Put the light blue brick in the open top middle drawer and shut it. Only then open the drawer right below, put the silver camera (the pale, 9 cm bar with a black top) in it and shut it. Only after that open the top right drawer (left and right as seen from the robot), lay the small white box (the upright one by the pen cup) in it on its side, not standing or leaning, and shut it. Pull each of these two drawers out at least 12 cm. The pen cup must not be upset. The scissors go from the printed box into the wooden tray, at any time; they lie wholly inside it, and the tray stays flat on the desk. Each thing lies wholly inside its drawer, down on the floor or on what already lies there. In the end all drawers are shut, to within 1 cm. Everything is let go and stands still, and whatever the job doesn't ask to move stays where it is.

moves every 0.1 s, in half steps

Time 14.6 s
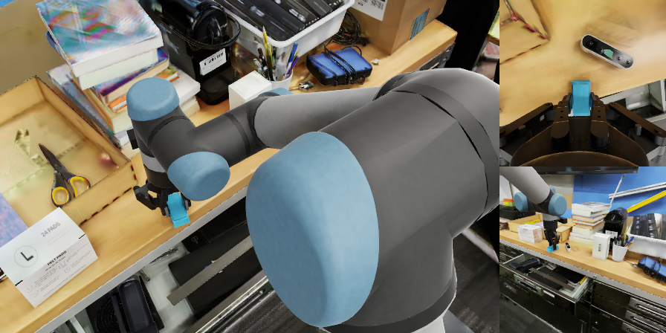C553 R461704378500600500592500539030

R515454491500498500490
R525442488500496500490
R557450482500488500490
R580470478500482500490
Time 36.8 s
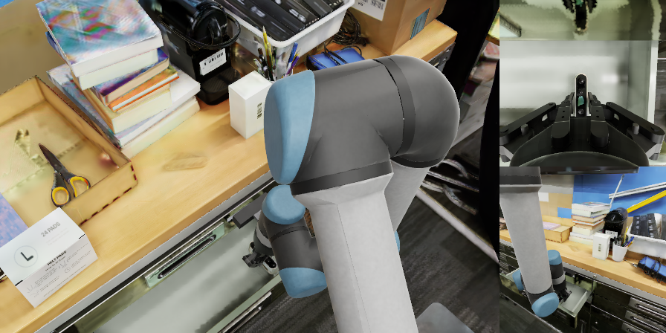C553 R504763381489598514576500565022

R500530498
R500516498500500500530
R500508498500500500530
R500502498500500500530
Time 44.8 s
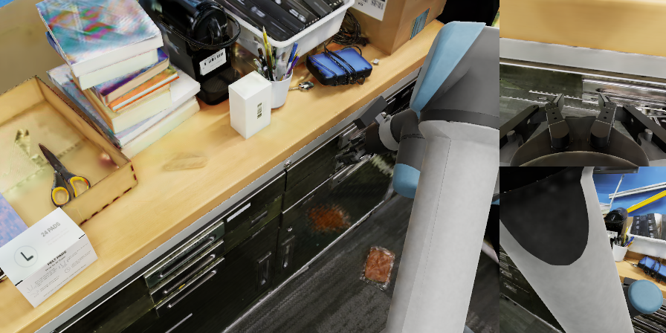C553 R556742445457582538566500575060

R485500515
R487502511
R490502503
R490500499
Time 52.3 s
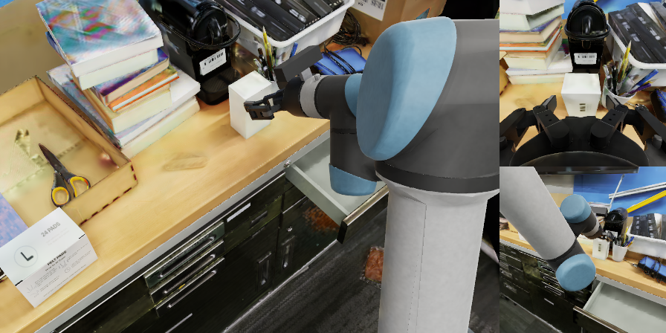C553 R501680431445557561574500567085

R469534536
R478522524
R483520519
R491510511500502500460
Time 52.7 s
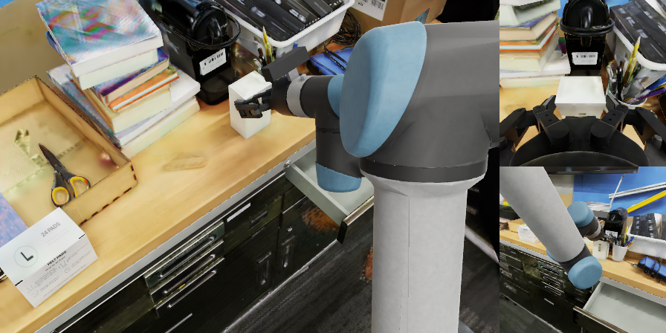C553 R497684436446557562575500566084

R496506504500502500460
R500502500500500500460
R500502500500500498460
R500502500498500500460
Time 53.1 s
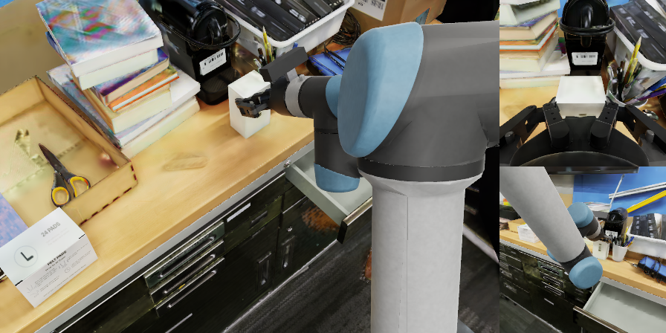C553 R497685436446557562575500566064

R500504500498500500460
R500504500498500500460
hold
hold
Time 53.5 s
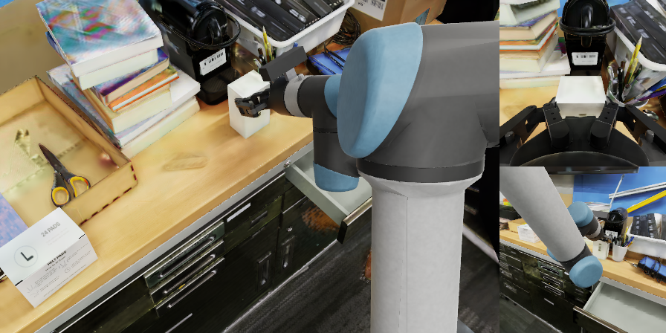C553 R497684436446557562575500566064

R502504500
R502504500
R502504500
R502504500
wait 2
R506492494
R511482489
R522464476498496494490
R531456466499490488490
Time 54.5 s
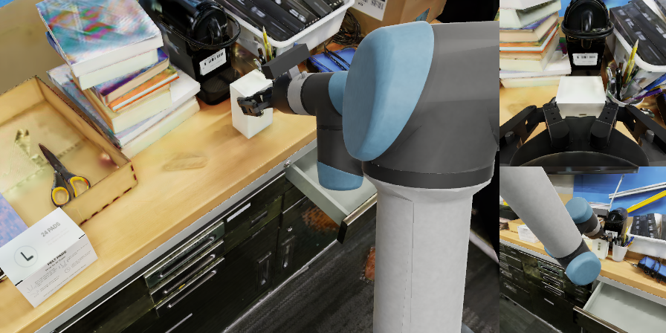C553 R499681434446559560574499567064

R549454460498480472490
R561460458499472462490
R583478468498462444490
R594492479497454436490
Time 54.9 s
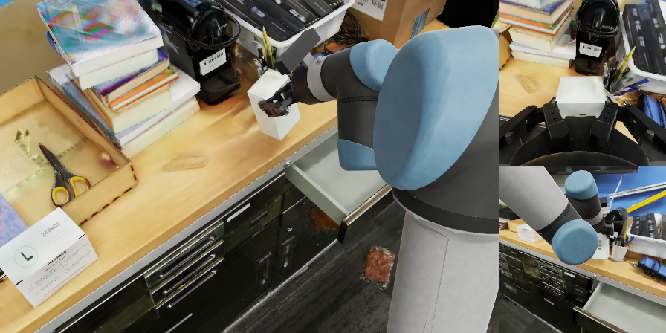C553 R510676427454573549558483580064

R609504490496448423490
R615504493496444421490
R621504493496442417490
R621502491494442417490
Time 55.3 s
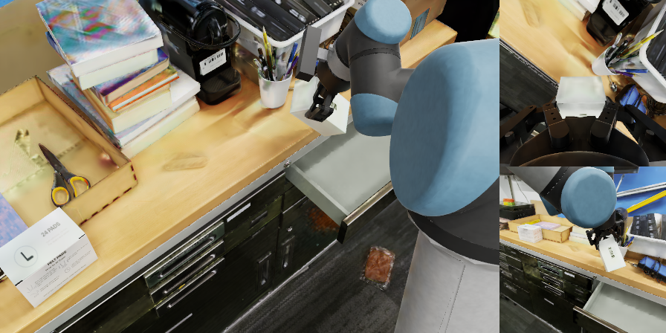C553 R530678425481592534513468594064

R619516495494442417490
R613532496494442417490
R596570503496446425490
R582594508495450429490
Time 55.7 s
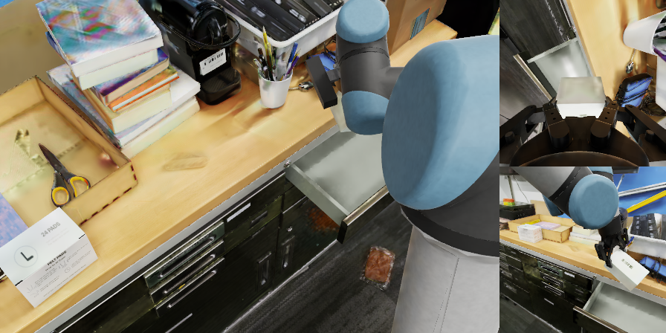C553 R550686425517594531465477591064

R561626513496458442490
R547636514496464448490
R533630511497472460490
R527614510497474466490
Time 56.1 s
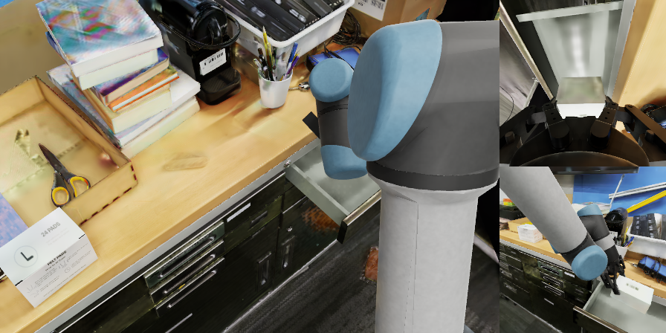C553 R559709427539585535441494581064

R520576505498482478490
R514552503497488484490
R506520502501496492490
R500510502
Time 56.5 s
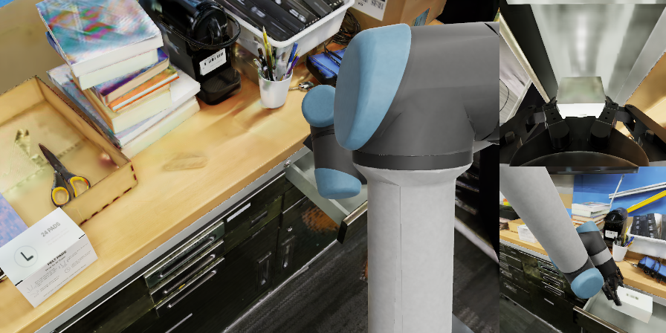C553 R561718428544582537436500577064

hold
hold
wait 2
R500510500
R500520500
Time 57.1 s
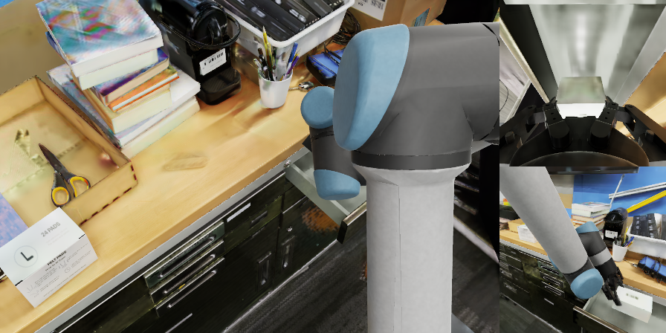C553 R561718428544582537436500576064

R500546500
R500562500
R500578500
R500580500
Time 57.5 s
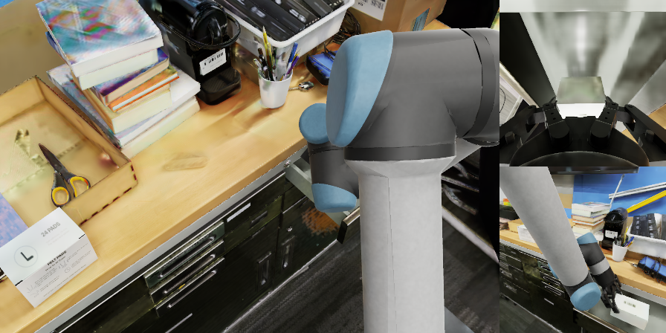C553 R561730428544582537436500576064

R500564502
R500548502
R500528502
R500524500
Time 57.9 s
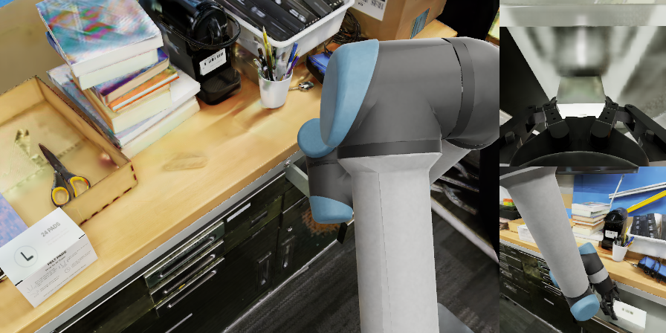C553 R561738428544582537436500576064

R500512500500500500521
R500506502500500500521
R500498502500500500521
R500500502500500500515
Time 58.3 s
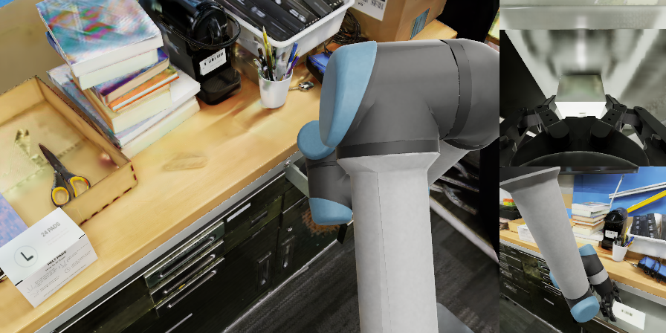C553 R561740428544582537436500576083

hold
hold
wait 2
R498486498
R498476498
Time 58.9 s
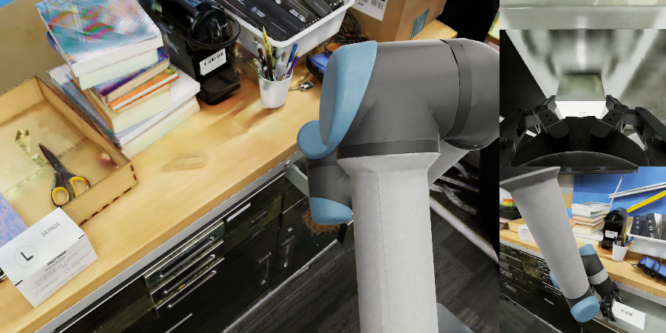C553 R561739428544582537436500576085

R494444494
R491422489500502502500
R497416482501510510475
R506430478503520518475
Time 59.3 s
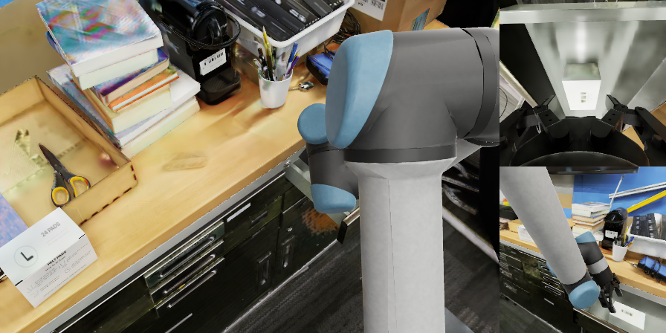C553 R560726426543583536438498579076

R524458470504538532476
R537472465503550542491
R551486456504564556500
R556486452505570561500
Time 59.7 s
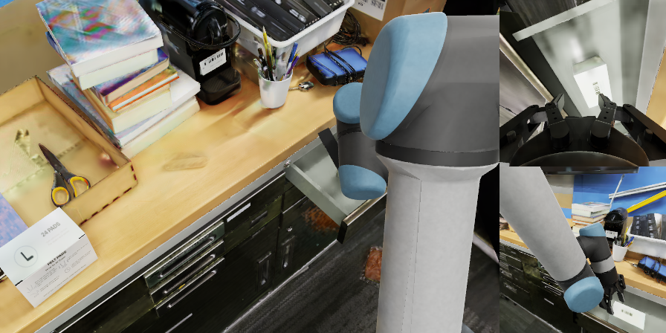C553 R566722419528592526469483594060

R560486448505576565500
R560486448505576565500
R560484448505574565500
R558486448507574565500
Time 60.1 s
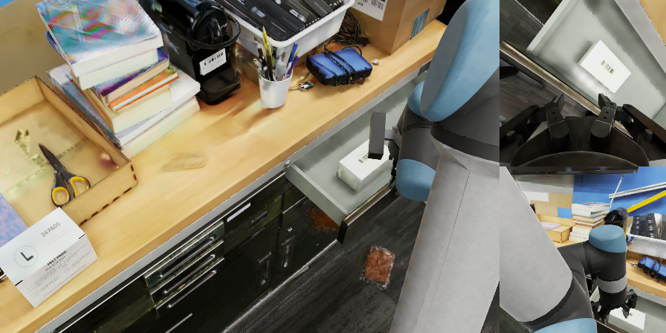C553 R577719410500597523523478595060

R551492456506568559500
R545500463504562552500
R532528476503552544500
R521550484503546538500
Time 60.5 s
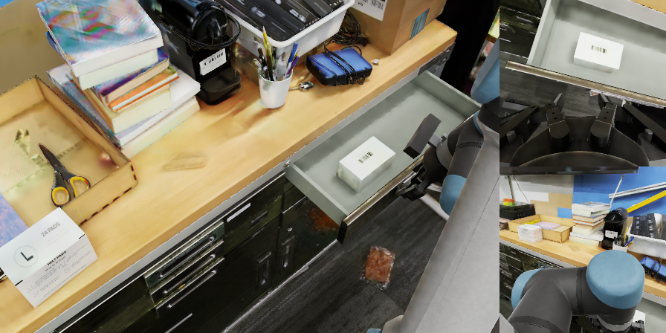C553 R584722404478593529561490578060

R509572493504538532500
R504576496502534528500
R493558508503522518500
R487536515501512510500
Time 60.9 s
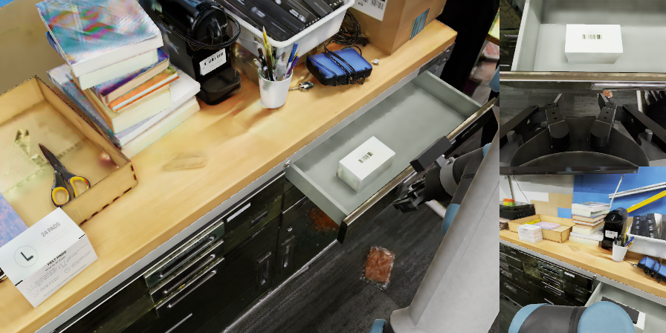C553 R584733404470589535575499566060

R482510521
R484504521
R482500521502502502500
R482502521
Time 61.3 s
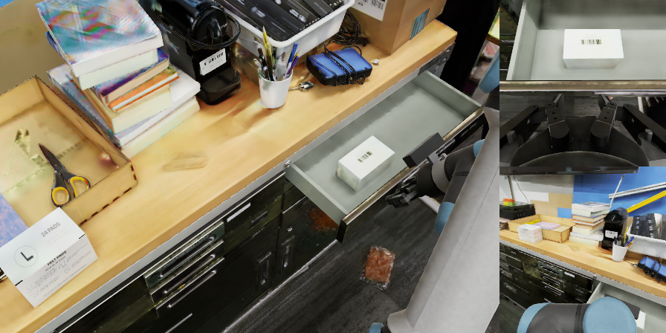C553 R581734408470588536576500565060

R469500536504500504500
R458500551
R436500573506500506500
R427502585508500507500
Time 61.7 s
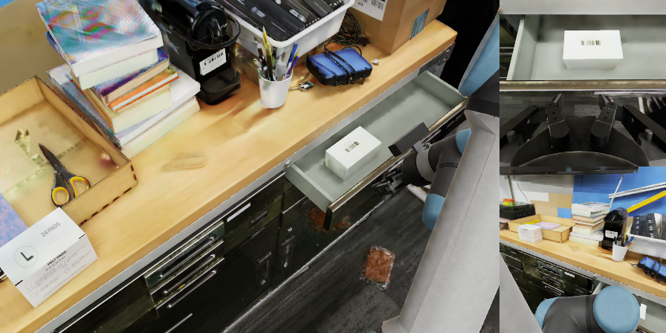C553 R573734417468587538576500565060

R419502594509500509500
R419502594508500507500
R423500587508500507500
R432500579508500507500
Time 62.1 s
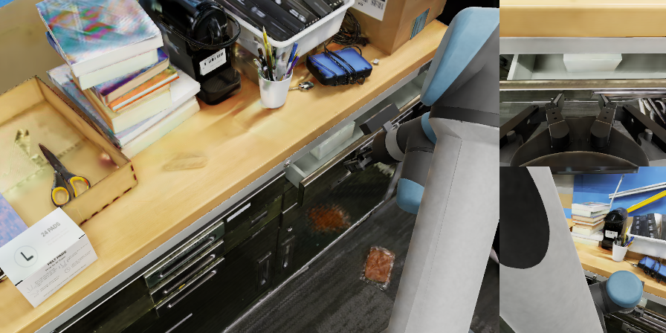C553 R559735434465583542576500564060

R450500556506500504500
R461500541
R474500526
R480502523
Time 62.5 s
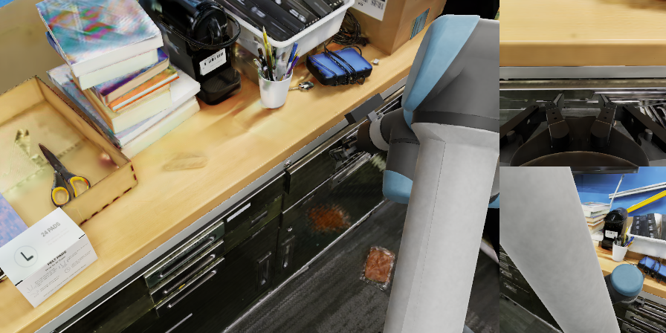C553 R552734441464582544577500564060

R489502513
R496502506
hold
hold
R507500490
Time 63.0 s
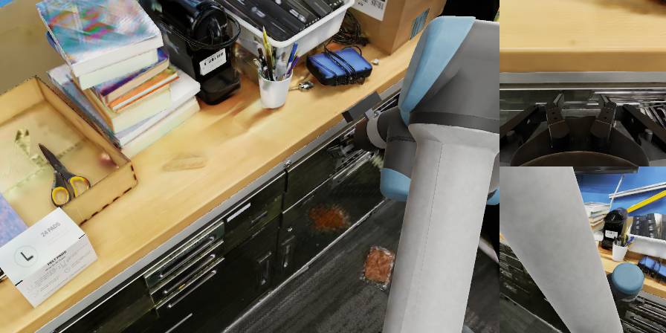C553 R551735442463582544576500564060

R516498479
R537480455500500500525
R555462438500500500525
R563442431502500500524
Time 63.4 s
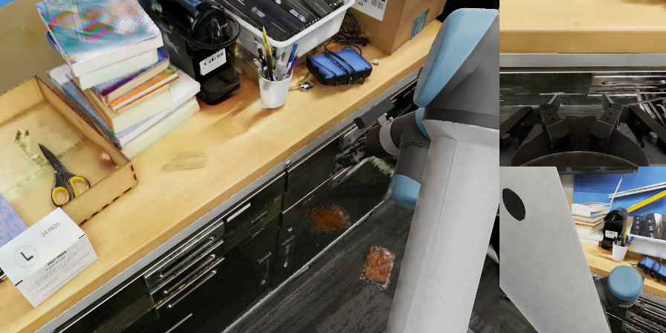C553 R558731434463582543576500565079

R561434434502500500512
R546446451
R533460466
R515482487
